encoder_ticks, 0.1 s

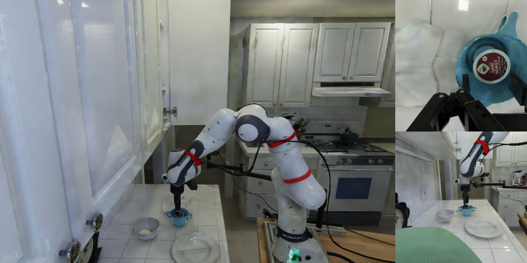R joints 23 23 -36 -126 23 144 -48, 543 -130 77, 2 0 -100, -31 95 -1, 54. Camera 261 850 758, 17 -96 -23, -99 -17 0
2309,2311,1640,616,2312,3691,1503,54

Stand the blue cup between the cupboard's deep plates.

2325,2162,1623,449,2348,3833,1476,49
